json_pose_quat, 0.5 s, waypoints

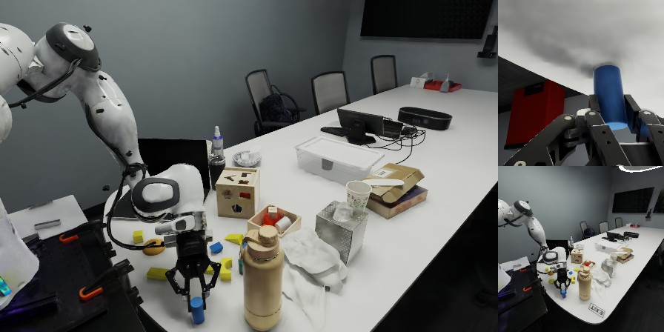R 321 -195 47, -32 -60 -74, 88 -47 0, 30. Camera 118 -644 648, 57 69 -44, 77 -64 -1
{"arm": {"position": [0.321, -0.195, 0.047], "rotation": [0.187, 0.799, 0.479, -0.312], "gripper": 0.030}}

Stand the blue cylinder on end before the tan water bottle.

{"arm": {"position": [0.319, -0.195, 0.047], "rotation": [0.185, 0.798, 0.478, -0.317], "gripper": 0.006}}
